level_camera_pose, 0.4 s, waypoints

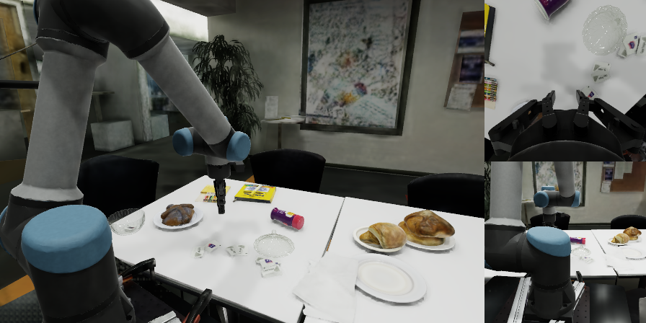R -82 410 870, 0 100 0, 15 0 -99, 47. Camera 512, -1 28 96, 100 2 0
R479603467500600500515500401047

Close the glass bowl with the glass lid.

R517603446500600500467500406047
